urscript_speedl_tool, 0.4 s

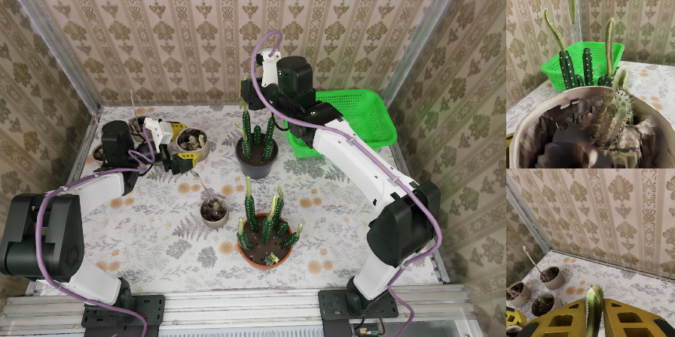R -6 488 561, -59 29 75, 80 26 53, 10. L -157 616 471, 92 10 38, 39 1 -92, 83. Camera 840, 1 84 54, 100 -2 0

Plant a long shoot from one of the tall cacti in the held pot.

speedl(in_tool([-0.011, -0.135, 0.038, 0.20, -0.02, -0.14]), a=5) # right
rq_move(240) # right
speedl(in_tool([0.000, 0.000, 0.000, 0.00, 0.00, 0.00]), a=5) # left
rq_move(56) # left
